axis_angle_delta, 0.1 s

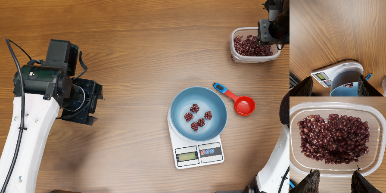R 468 -337 134, 18 -1 -98, 0 -100 1, 32. L 250 167 209, 8 -29 -95, 96 -25 15, 48. Camera 33 42 912, 33 0 -95, -4 -100 -1

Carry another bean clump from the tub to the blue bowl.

right position: 0.5 -0.7 -1.5; rotation: 0.39 0.56 -0.73 2.7; gripper: 3.2
left position: 0.0 0.0 0.0; rotation: 0.61 -0.78 0.10 0.1; gripper: 4.8
